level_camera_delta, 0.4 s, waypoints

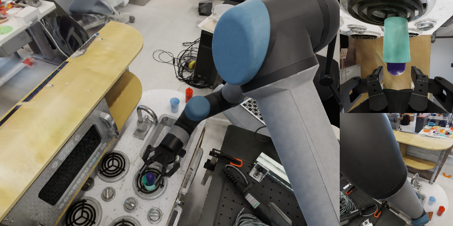R -67 694 263, -56 16 -81, 82 0 -57, 50. Camera 803, 0 79 61, 100 0 0

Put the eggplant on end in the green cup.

R512492517500500500501
